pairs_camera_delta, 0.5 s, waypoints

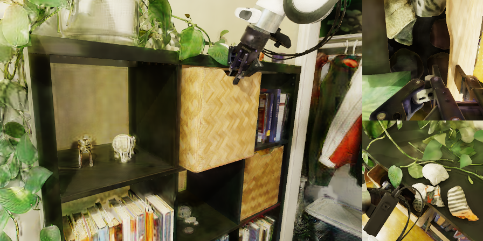R 173 -138 725, -33 77 54, 50 63 -59, 24. Camera -79, 3 -98 -19

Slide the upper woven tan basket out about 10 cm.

position x=+6 y=+3 z=+0 rotation rx=+0.9 ry=+0.6 rz=-0.1 grip=-24
